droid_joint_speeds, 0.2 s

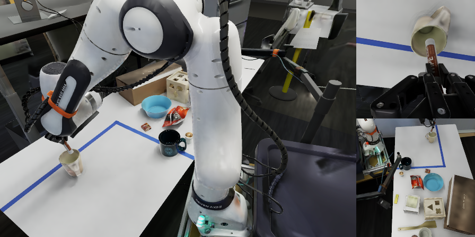R joints 8 8 -13 -137 1 164 0, 58 584 202, 4 33 -94, -99 10 -1, 17. Camera -412 -4 797, 75 20 -63, 26 -97 0

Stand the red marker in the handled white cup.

[-0.12, 0.33, 0.15, 0.01, 0.18, 0.32, -0.14, 1.00]
